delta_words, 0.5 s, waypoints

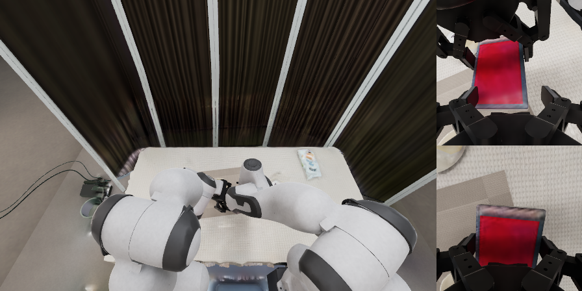R 112 944 410, -1 100 -1, -19 -1 -98, 81. L 46 937 408, 68 73 -4, -24 17 -96, 85. Camera 1067, -2 77 64, 100 3 0

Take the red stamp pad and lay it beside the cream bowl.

R up 1 tipaway 0 close 40 L right 7 up 1 away 23 tipaway 0 open 1
